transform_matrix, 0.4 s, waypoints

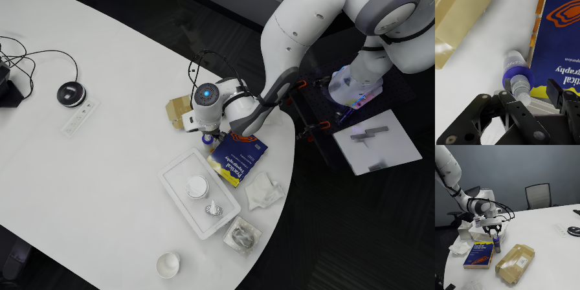R 600 -39 171, -1 1 -100, -59 81 1, 50. Camera 698 256 1096, -11 -26 -96, -92 39 0
matrix: -0.808 -0.589 -0.006 0.600 -0.589 0.808 0.006 -0.039 0.001 0.008 -1.000 0.171; gripper: 0.050

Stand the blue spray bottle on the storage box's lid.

matrix: -0.809 -0.587 0.000 0.609 -0.587 0.809 -0.001 -0.044 0.001 -0.001 -1.000 0.156
